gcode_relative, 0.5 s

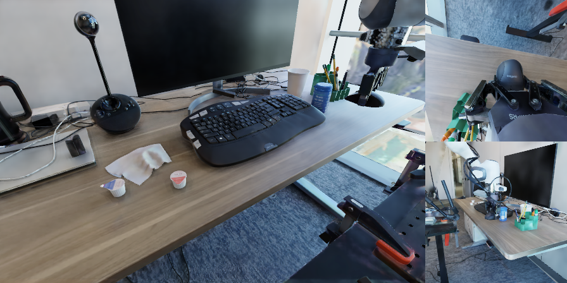R 576 -289 60, -1 -1 -100, -23 97 -1, 67. Camera 251 451 327, 75 -39 -53, -49 -87 -4

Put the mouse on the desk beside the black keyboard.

G91 G1 X-8.4 Y55.9 Z0.6 A0.0 B0.0 C19.3 S27.4
